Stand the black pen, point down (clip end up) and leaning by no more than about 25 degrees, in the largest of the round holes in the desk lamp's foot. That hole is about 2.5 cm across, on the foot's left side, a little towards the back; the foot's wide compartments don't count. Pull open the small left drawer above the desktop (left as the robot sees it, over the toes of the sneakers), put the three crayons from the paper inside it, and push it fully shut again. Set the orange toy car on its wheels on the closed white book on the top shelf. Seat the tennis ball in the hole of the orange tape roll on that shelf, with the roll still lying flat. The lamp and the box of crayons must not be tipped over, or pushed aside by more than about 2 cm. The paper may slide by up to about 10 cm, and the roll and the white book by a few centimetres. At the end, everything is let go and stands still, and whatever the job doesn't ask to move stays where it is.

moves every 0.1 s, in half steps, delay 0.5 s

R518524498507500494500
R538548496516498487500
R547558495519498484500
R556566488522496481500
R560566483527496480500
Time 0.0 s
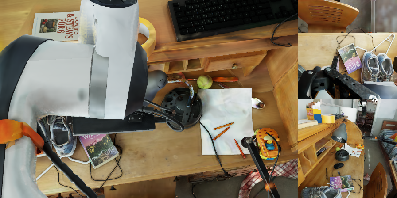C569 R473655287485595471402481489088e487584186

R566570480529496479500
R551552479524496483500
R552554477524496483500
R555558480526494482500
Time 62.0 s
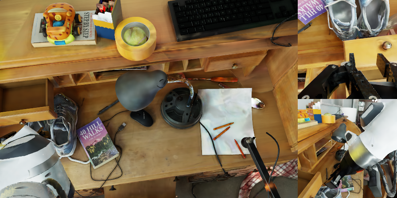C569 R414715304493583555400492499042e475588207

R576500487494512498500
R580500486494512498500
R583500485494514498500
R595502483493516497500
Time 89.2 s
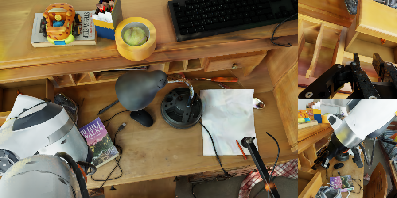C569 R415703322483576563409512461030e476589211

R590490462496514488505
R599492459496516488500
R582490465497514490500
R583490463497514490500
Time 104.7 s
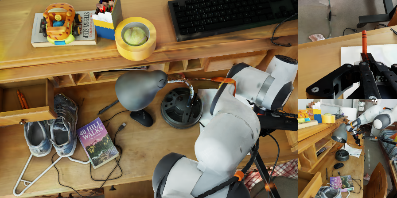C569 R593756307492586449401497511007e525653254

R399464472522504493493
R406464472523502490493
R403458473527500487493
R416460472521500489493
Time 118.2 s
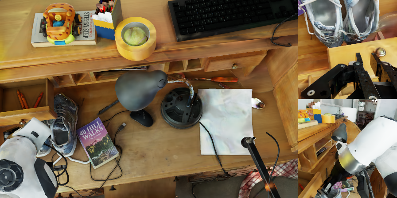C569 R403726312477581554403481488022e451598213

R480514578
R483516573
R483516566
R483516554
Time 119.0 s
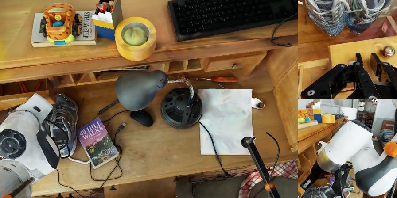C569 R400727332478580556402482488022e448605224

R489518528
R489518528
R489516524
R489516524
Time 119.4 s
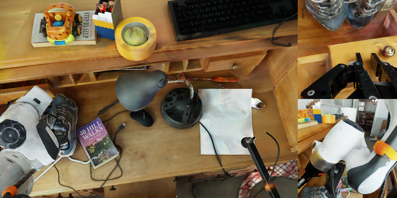C569 R400727338478580556402482488022e448607227

R491516524
R489518522
R491518518
R492518514
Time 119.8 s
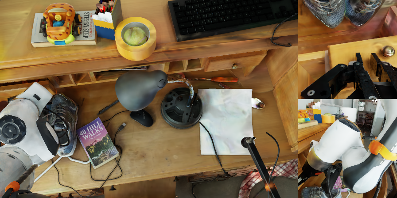C569 R399727340478580556402482488022e448608228

R493518512
R494518510
R495516509
R497510507
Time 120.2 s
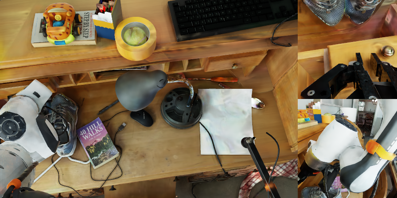C569 R399727342478580556402482488022e448608229

R498504506
R498498506
R500494506
R500494506
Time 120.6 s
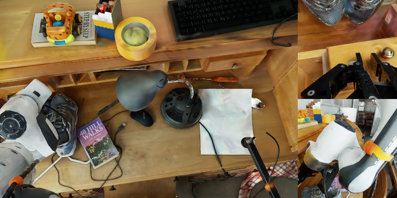C569 R398728342478580556403481488022e448609230

R500494506
R514492480502502501500
R529490453501504503500
R530490451
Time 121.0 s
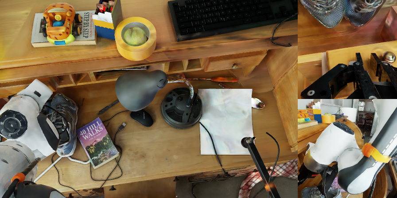C569 R398730342478580555403481487022e448610231

R552500439495514502504
R570504431489524502500
R585512434482536502507
R595516438478544502500
R596524445473548503508
R597530450471550502500
R594538457473550503500
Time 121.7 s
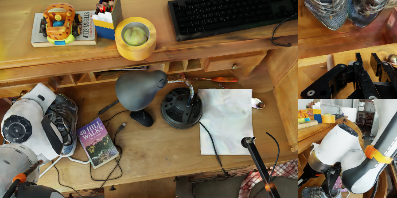C569 R403731340479580556402481491026e448609230

R591546464473550503500
R565540470480538503500
R562550479480538501500
R560558489481540499500
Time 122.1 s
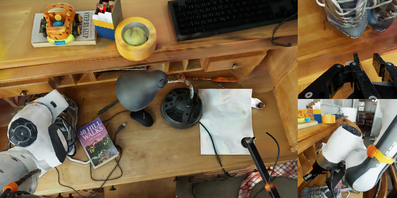C569 R416735337490584553403480514034e446608227

R550554492484534498500
R552558499484536498500
R555562502482540497500
R547554501484536498500
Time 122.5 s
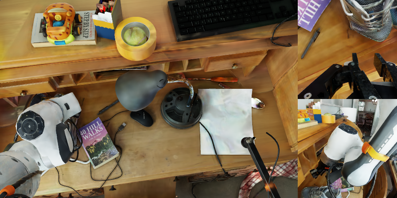C569 R428741335499589546408481534034e445610227

R550554504484536498500
R548552504483536500500
R549550502483536500500
R536536501487526501500
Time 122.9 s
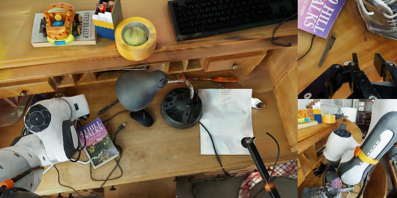C569 R436749336506592539415485550034e442614230

R530530499489524500500
R524526494491522501500
R522522493491522501500
R518520492491520501500
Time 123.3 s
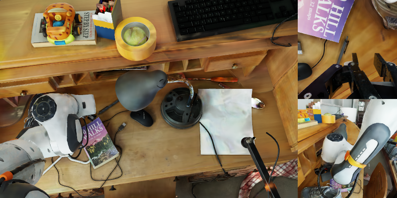C569 R444757338513594531424490564034e439620234

R518516492490516503500
R516514491490516503500
R515512489490516503500
R513512488490516503500
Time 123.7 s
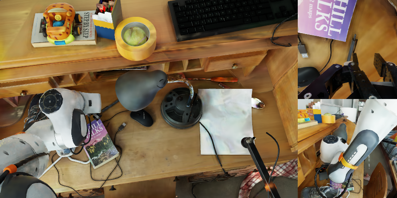C569 R448762340516595527430492571034e438625237

R511510487493514502500
R507506488493512502500
R503502486495508502500
R501498486495508502500
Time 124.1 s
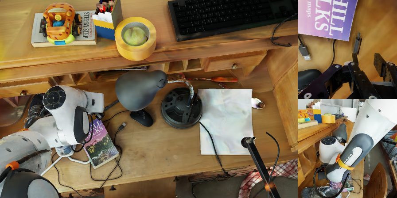C569 R451765341518595524434494575034e438627239

R500496483495506502500
R500496483495506502500
R500496483495506502500
R499494485495506502500
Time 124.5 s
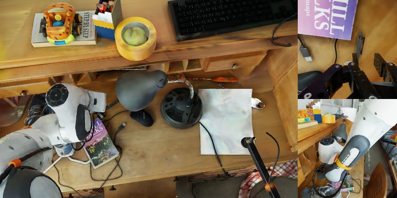C569 R452766341519596522436495577034e438629240

R499492487
R495492490
R495492492
R497494492
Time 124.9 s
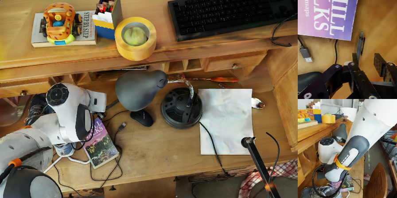C569 R453767341519596521437495578034e438629240

R498494493
R502496494
R504496495
R504498495
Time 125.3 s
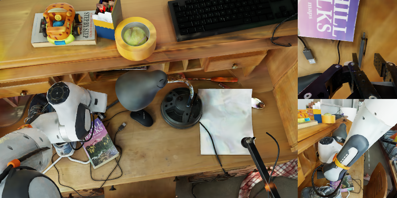C569 R453767340519596519439496579034e437629240

R501498496
hold
hold
hold
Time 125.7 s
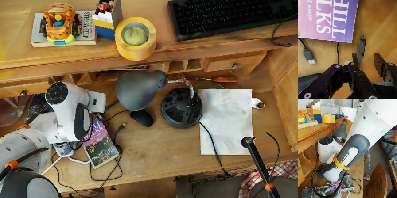C569 R452766340518596519439496579034e437629239

hold
hold
R501510503
R502516507
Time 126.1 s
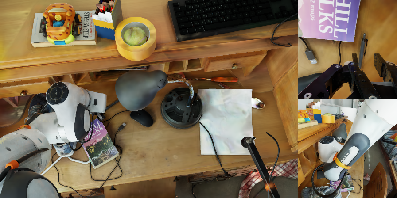C569 R452766339518596519439496579034e437628239

R503526510
R503534514
R506542517501500498500
R508548523
R509552527
R507554531
R508554529
R506552528
R504542527506500502500
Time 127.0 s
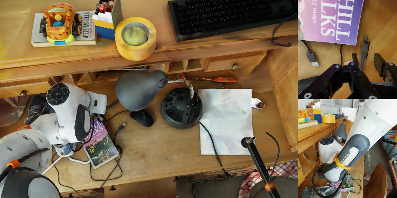C569 R453768338519597518439497579034e437629240

R503534527506500502500
R500526528508500501500
R501520526508500501500
R499520525506500500500
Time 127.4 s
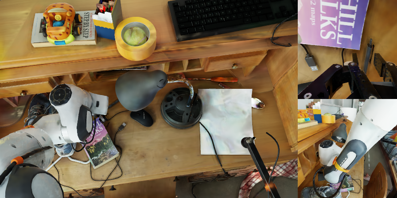C569 R454773338519597516439499579034e437632242

R500520523506500500500
R500518522504500500466
R502516516504500500466
R501510509502500501469
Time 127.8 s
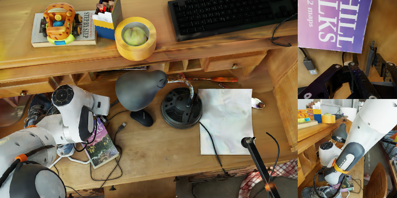C569 R454775339519597517439498580034e438635243

R501506503502500501479
R500500500
hold
hold
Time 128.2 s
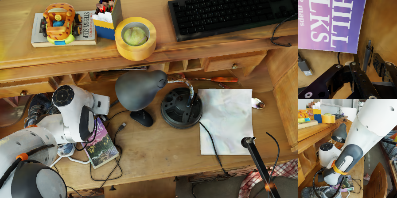C569 R454776341519596519440496580021e438636244

R501500498498500499514
R501500496498500499488
R501500496498500499488
R501500496498500499481
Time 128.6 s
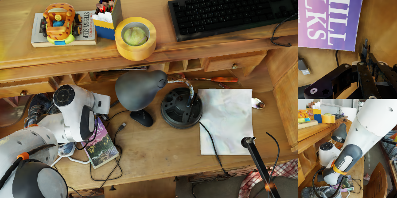C569 R454776342519596520440495580012e438636244

R500494494498500499487
R502494494498500499487
R502494494498500499487
R500494494
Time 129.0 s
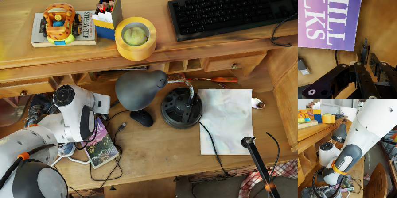C569 R454776342519596520440495580012e438636244

R500494494
R500494494
R500494494
R502476484
R505456472
R508428456
R508404441
R508378424
R509364411
R507394421495498502490
R503430432492498503490
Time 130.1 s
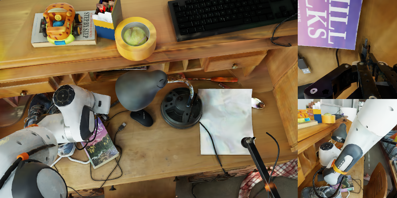C569 R455774341519596520440495580012e438633242

R502464451492500503490
R507484466494500500490
R507490477
R505490482
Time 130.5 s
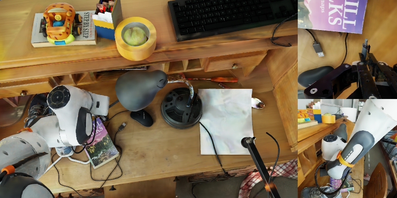C569 R456758336520596522439494579012e438623235

R501488487
R498488493
R498490495
R499494497
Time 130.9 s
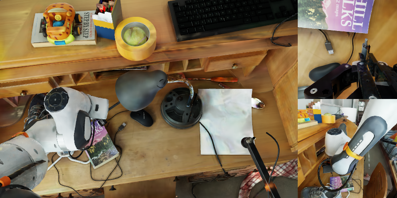C569 R457755331519596520439496579012e439617231

hold
hold
R499504502
R499504504
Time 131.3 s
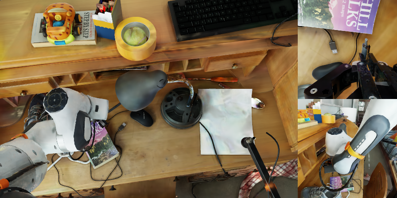C569 R457754329519596519439497579012e440616230

R499504504
R500504504
R500504504
R500504504
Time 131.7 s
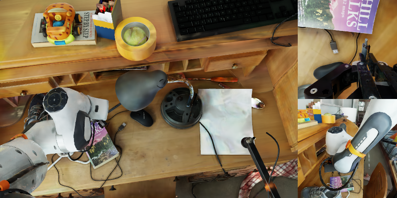C569 R457753329519596518440497580012e440615230

R500504504
R500504504
R500504504
R500504504
R500504504
R500504504
R500502504
R499502504
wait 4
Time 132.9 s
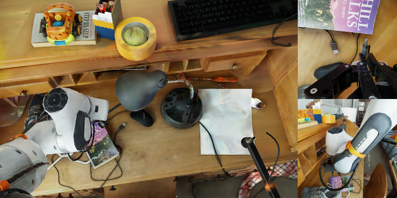C569 R457754329519596518439497580012e440615230

hold
R504502478501510509490
R508502458502520518490
R513504432503530527490
R516500414506536534490
R516492403506540539490
R516482397506542539490
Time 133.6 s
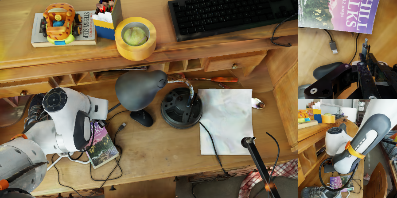C569 R457754329519596519440497580012e440615230

R524470411506540541490
R530460422508538542490
R543448444508536542490
R554440461508534540490
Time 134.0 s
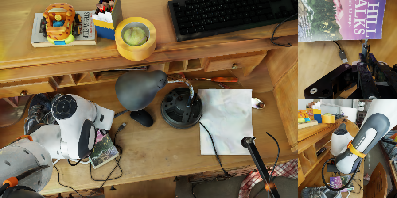C569 R459758321511598517456489589012e445612231

R562436473508534540490
R561436476509534538490
R556442472508532540490
R550446470506532541490
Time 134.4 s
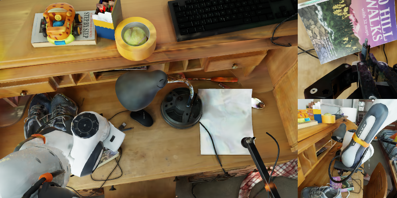C569 R462759310495598518480481596012e458606232

R548448471506532541490
R548448471508532542490
R548448471508534540490
R550448470508534540490
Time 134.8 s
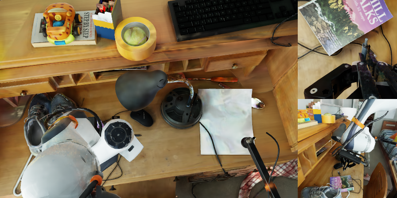C569 R471753308481595524504476597012e473600231

R550448481511536539490
R550450492513536537490
R551456511519538535490
R551462528522538532490
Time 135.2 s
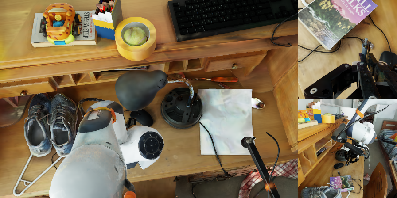C569 R479748307467590530526478594012e481596227

R551466541525540529490
R553470553526540527490
R556474560526540527490
R559480564524540526490
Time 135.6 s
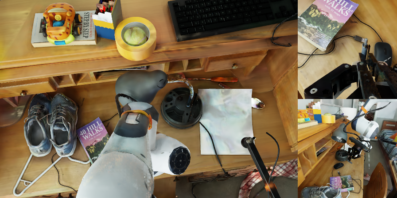C569 R487743307458581541548481586012e487594224

R563488565524540526490
R565492564523542524490
R565494564523542524490
R565494564523542524490
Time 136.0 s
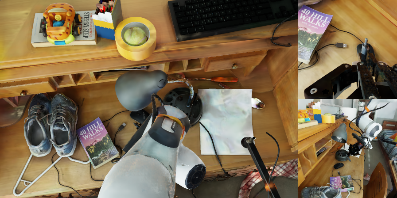C569 R493737315457568559567480572012e491594224

R566494567523542524490
R568494567523542524490
R567496565522540521490
R561498558519536518490
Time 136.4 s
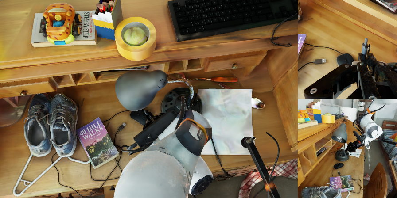C569 R501734325462555575583484554012e494596227

R551502550516532515490
R535504533511522511490
R529504526507518509490
R526504523507516509490
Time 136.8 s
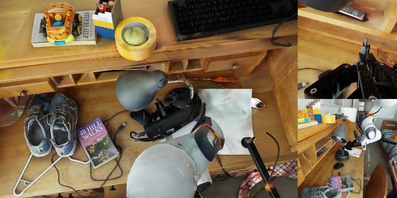C569 R509731335472541587594491534012e496600232

R524502520507516509490
R523502518505516508490
R520504514505514508490
R518504514506514507490
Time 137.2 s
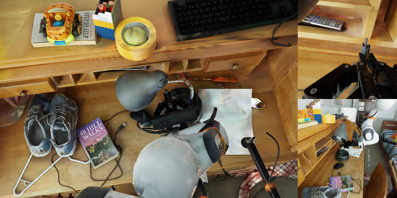C569 R515731342481533592597495522012e498603235

R518504514506514507490
R519506512504514506490
R514508508502510505490
R512508502500508504490
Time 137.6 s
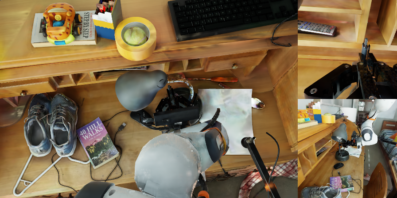C569 R518730345485529594599498516012e498604237

R509506499501506503490
R508506497
R506506496
R506506496
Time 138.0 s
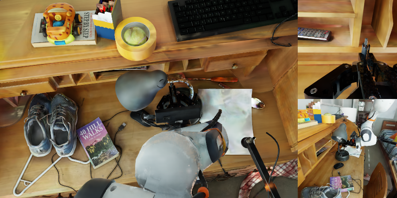C569 R519729348489527596599500512012e498605238

R504506495
R504504495
R501502496
hold
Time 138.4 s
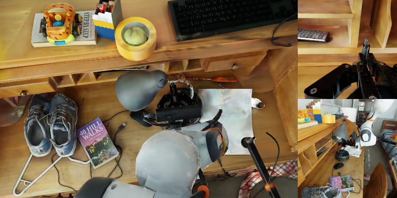C569 R520729348490526596599500511012e499606239

hold
hold
hold
hold
